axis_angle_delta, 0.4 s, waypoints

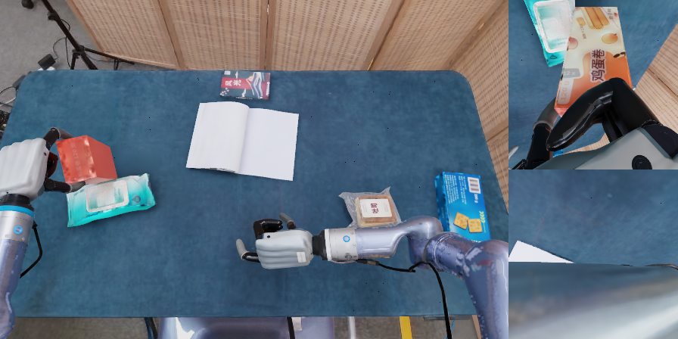R 366 -38 132, 42 27 -87, -53 85 1, 97, tips -34 68 137, -44 152 145, -40 75 88, -58 70 83, -71 71 70. L 474 343 236, 44 -42 -80, 90 24 37, 81, tips 5 79 134, 18 150 147, 25 77 92, 37 78 76, 51 81 63. Camera 222 -16 833, 38 0 -93, 1 -100 1

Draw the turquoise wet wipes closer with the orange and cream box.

right position: 0.0 0.0 -0.1; rotation: -0.19 -0.19 -0.96 0.3; gripper: 10.3; thumb: 0.0 0.1 0.0; index: 0.0 -0.1 0.0
left position: -3.5 -0.8 -0.2; rotation: 0.81 -0.55 0.20 1.7; gripper: 3.5; thumb: 0.0 0.0 0.0; index: 0.0 0.0 0.0
